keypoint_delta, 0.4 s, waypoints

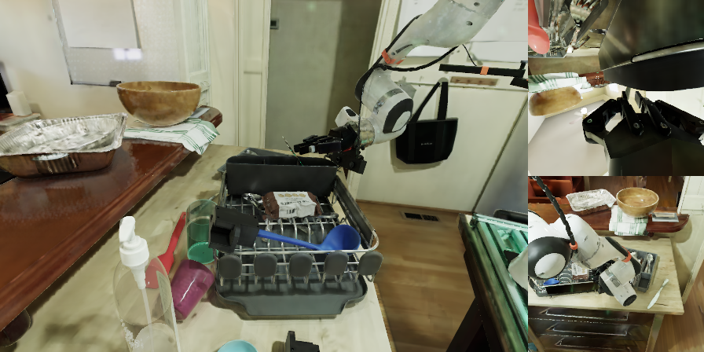R 112 265 701, -91 13 -40, 38 -17 -91, 23. Camera 452, 2 45 89, 100 -4 0

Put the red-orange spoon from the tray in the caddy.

R505500502496504509507500486
